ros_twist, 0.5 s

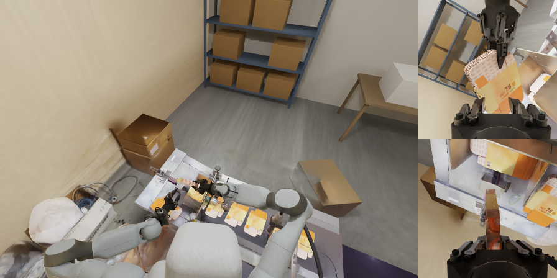R 572 93 302, 43 75 -51, -88 23 -41, 24. L 509 173 299, 92 -29 -28, -38 -37 -85, 45. Camera -58 -47 1362, 70 4 -71, 8 -100 1

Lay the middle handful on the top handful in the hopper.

right_twist: {linear: {x: 0.002, y: -0.001, z: 0.002}, angular: {x: -0.59, y: -1.00, z: 0.69}}
right_gripper: {position: 0.000}
left_twist: {linear: {x: 0.016, y: -0.003, z: 0.027}, angular: {x: 0.11, y: 0.17, z: -0.09}}
left_gripper: {position: 0.045}
